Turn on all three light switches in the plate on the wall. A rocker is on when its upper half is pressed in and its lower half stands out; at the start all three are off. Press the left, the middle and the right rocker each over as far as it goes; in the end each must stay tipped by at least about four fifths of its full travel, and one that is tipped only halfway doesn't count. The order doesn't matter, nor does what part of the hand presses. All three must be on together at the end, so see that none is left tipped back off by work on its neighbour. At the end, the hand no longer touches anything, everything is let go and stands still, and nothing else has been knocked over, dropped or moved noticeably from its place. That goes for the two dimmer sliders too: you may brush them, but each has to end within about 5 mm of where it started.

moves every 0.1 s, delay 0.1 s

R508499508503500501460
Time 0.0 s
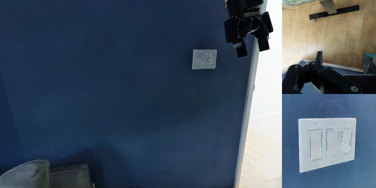C513 R580500350523596485408516464089e646434274

R516498516506500503460
R526496527510500505460
R534495533512500506460
R535495531513500506460
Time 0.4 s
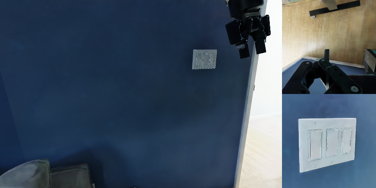C513 R583500355521597489407516466061e647434273

R534495532513500506460
R532496534514499506460
R531496538515499506465
R528495541515499506475
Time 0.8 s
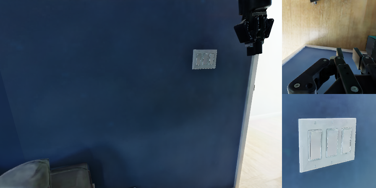C513 R592498365514599501406514469021e651435268

R524495543515499506485
R521494545515499506500
R516494547515499506500
R512494548514499506500
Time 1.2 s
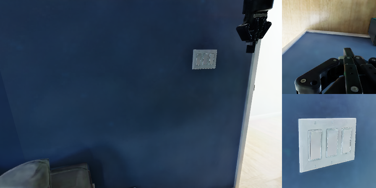C513 R598496379508599514405512471000e653436266

R509494548514499506500
R506497534510499504500
R503498536510499503500
R500498540511500504500
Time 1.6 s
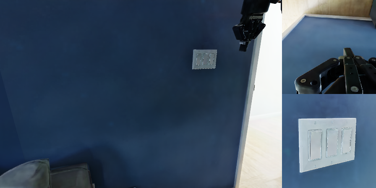C513 R599494391502596526404509473000e653436267

R498497548513500504500
R500499537510500503500
R499499538510500503500
R497498541511500504500
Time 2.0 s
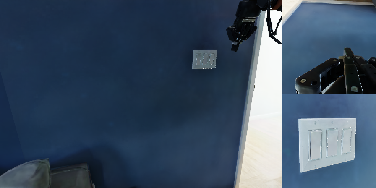C513 R598493403497593536404508474000e651435270

R496496547513500505500
R498498536509500503500
R498499538509500503500
R495497542511500503500
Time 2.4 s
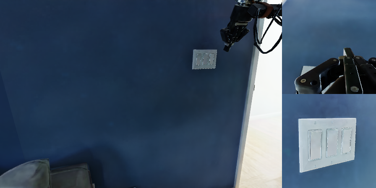C513 R597492414493589545403505475000e650434274

R494495549513500504500
R496496538509500503500
R495497540509501503500
R494495542510501504500
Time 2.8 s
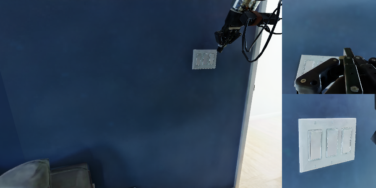C513 R595492424489583554403504475000e648434279

R493493543511501504500
R495495534508501503500
R496496531507501503500
R496495528506502502500
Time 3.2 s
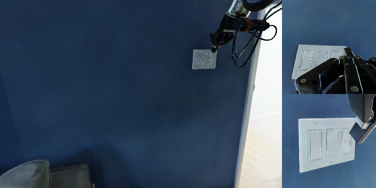C513 R592491434486578561403502475000e646433285

R497495526506502502500
R497495524506502502500
R498496521505501502500
R499496517504501501500
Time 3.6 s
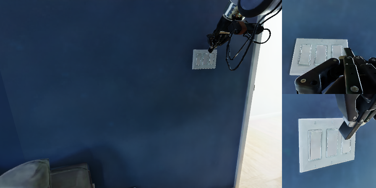C513 R591491440485575565403501476000e644433289

R499496515504501501500
R499495515504501501500
R499496516504501501500
R499496516504501501500
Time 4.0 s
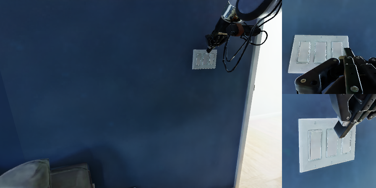C513 R590490442484573567403501475000e644433291

R500496513503501501500
R501497510
R501496508
R501496507
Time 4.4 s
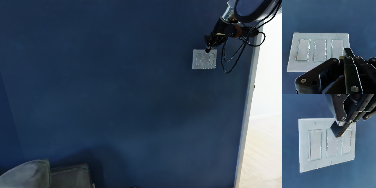C513 R590490444483572568403500475000e643433292

R501496506
R501497506
R501499504
R501500502
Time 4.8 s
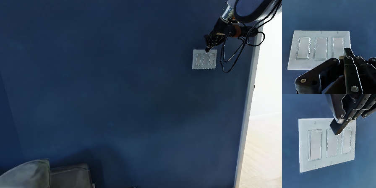C513 R590489446483571569403500476000e643434293

hold
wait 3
R499506509
R498513519
R497516528
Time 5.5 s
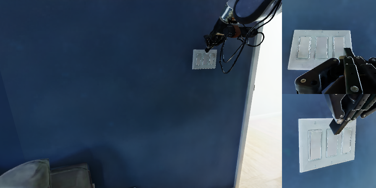C513 R590490447484570569403500476000e642434294

R496518533
R495514534
R493510532
R493505528
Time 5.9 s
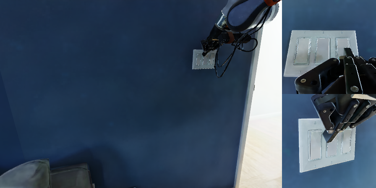C513 R590495455484571569403500477000e640435302

R494502523
R495500517
R496499512
R497499508
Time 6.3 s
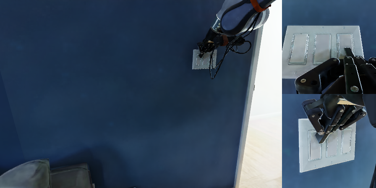C513 R588496461484570569403500478000e638437308

R497500506
R498500506
R497500507
R497500509
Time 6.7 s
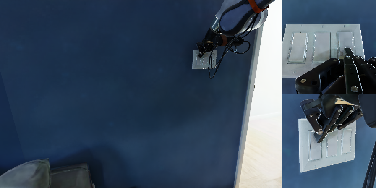C513 R588496462484570569403500478000e638437308

R497500510
R496500511
R496500512
R496500513
R496500514
R499500500
R502500487
R511500482
R519500478
R530501483
R536501489
R531501499
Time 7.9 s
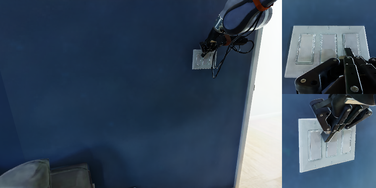C513 R593496461485570570402501478000e639436307

R522502507
R509502509
R499502511
R495502510
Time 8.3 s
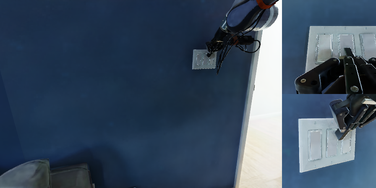C513 R601496462485570569402501478000e640436307

R494501509
R495501507
R495500507
R495500506
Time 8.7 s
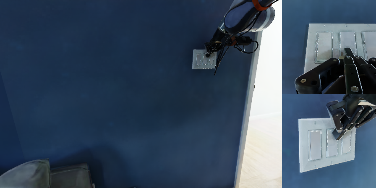C513 R600496465485570570402501478000e639437309

R495500507
R495500508
R494500510
R494500511
R494500512
R494500513
R493500514
R497500500
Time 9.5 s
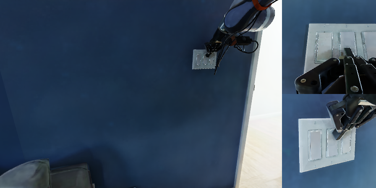C513 R600496465485571569402501478000e639437309

R500500486
R508501482
R516501478
R526501482
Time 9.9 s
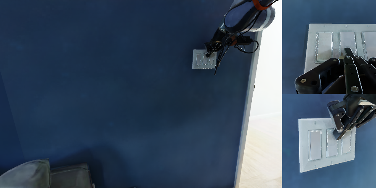C513 R601496464485570569402501478000e639436308

R533501487
R528501498
R520502506
R507503509
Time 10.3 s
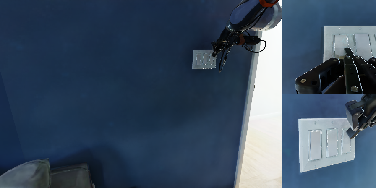C513 R610496464485570570402501478000e641436306

R498503511
R494502511
R494502510
R495501507
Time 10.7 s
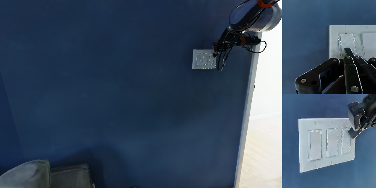C513 R612496466485570570402501478000e641436308

R495500506
R495500506
R495500507
R494500509
R494500510
R494500511
R493500512
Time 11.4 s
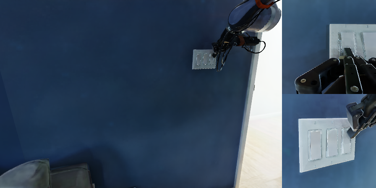C513 R611496467485570569402501478000e640437309

R493500513
R493500514
R496500502
R499500489
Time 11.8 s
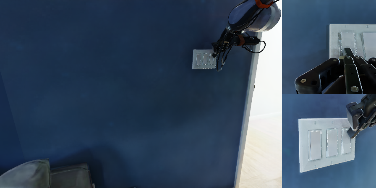C513 R611496467485571569402501478000e641437309

R502491475500498501540
R506482461500498501540
R508473450500498501540
R510469442499498500540
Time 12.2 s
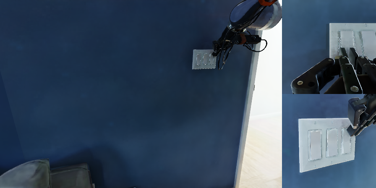C513 R612493465485570570402500478018e642436306

R510472443498498500540
R509477448497499499540
R506489460497499500540
R503499471497499500538
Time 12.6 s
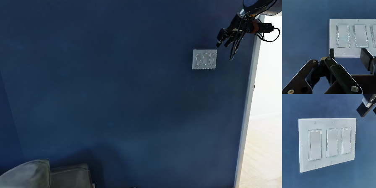C513 R615482454484568571403501477056e645434294

R500506480496499500529
R499509485496499499519
R499508487496499499509
R499507487497499499500
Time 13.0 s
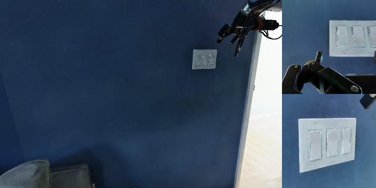C513 R615482451484569571403501477089e646433290

R500504489
R500502491
R501500494
R501500497
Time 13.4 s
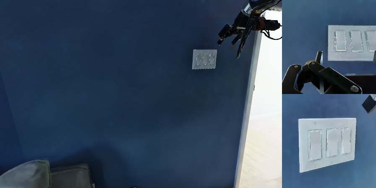C513 R615483448484570569403500476089e647433288

hold
hold
hold
R499500502
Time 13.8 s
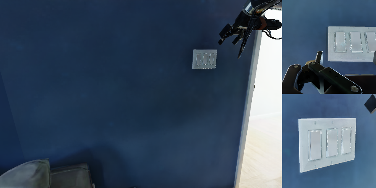C513 R615483447484571569403500476089e647433287

R499500502
R499500502
R500500502
R500500502
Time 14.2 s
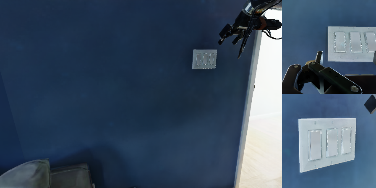C513 R615483447484571569403501476089e647433287

R500500502
R500500502
R500500502
R500500502
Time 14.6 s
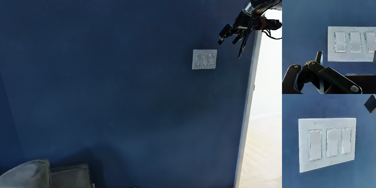C513 R615483447484571569403501476089e647433287

R500500502
R500499502
R500499502
R500499502
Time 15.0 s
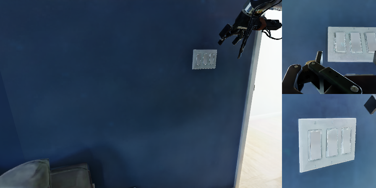C513 R615483447484571569403501476089e647433288

R500498502
R500498502
R500498502
done
